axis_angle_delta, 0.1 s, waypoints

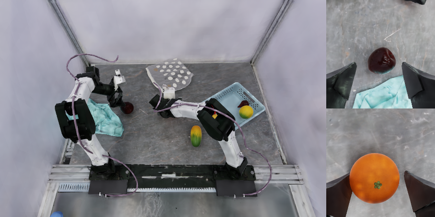R 355 -5 30, 68 -15 -71, -9 -99 12, 89. L 374 264 141, 23 -73 -65, -95 -31 1, 88. Camera -165 16 950, 50 2 -87, 0 -100 -3

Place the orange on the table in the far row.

right position: -1.7 0.6 7.7; rotation: 0.91 -0.42 -0.04 1.9; gripper: 8.9
left position: 0.0 0.0 0.0; rotation: 0.14 -0.99 0.01 0.4; gripper: 8.9
